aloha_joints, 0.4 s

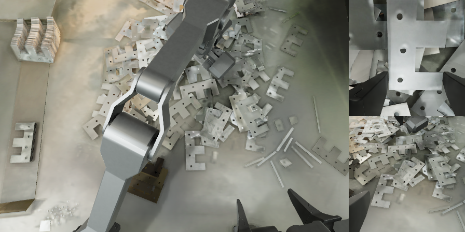R joints 6 7 47 -74 -4 -2, 105 -148 208, 81 16 -56, 18 -98 -2, 86. L joints -28 141 127 -63 -6 16, 476 -62 35, 23 -2 -97, -67 -73 -15, 49. Camera 139 6 615, 27 -1 -96, 0 -100 1
[-0.486, 2.466, 2.212, -1.101, -0.098, 0.280, 0.57, 0.106, 0.127, 0.820, -1.293, -0.072, -0.029, 1.00]

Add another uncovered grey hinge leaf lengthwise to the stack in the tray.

[-0.485, 2.463, 2.207, -1.099, -0.098, 0.280, 0.44, 0.106, 0.127, 0.820, -1.293, -0.072, -0.029, 1.00]
